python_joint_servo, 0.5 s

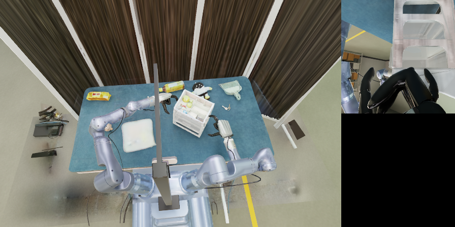R joints 10 -78 3 -92 -92 87 10, 348 -285 208, 36 81 -47, 86 -9 50, 105, tips -16 73 137, -22 164 138, -26 84 88, -42 83 81, -55 84 64. L joints -78 -79 -33 -65 13 -7 25, 483 -61 238, -52 -68 -52, 80 -60 -2, 99, tips 30 73 133, 45 158 136, 36 81 79, 48 81 65, 66 80 60. Camera -177 -32 1308, 50 -1 -87, -6 -100 -2
right.servo_j([0.171, -1.361, 0.058, -1.603, -1.601, 1.515, 0.183])
right.gripper.move(0.105)
right.move_thumb(-0.016, 0.073, 0.137)
right.move_index(-0.022, 0.164, 0.138)
right.move_middle(-0.026, 0.084, 0.088)
right.move_ring(-0.042, 0.083, 0.081)
right.move_little(-0.055, 0.084, 0.064)
left.servo_j([-1.359, -1.386, -0.570, -1.141, 0.230, -0.120, 0.444])
left.gripper.move(0.099)
left.move_thumb(0.030, 0.073, 0.133)
left.move_index(0.045, 0.158, 0.136)
left.move_middle(0.036, 0.081, 0.079)
left.move_ring(0.048, 0.081, 0.065)
left.move_little(0.066, 0.080, 0.060)

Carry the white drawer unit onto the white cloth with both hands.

right.servo_j([0.197, -1.358, 0.055, -1.625, -1.626, 1.508, 0.180])
left.servo_j([-1.326, -1.360, -0.584, -1.239, 0.222, -0.107, 0.437])
left.gripper.move(0.104)
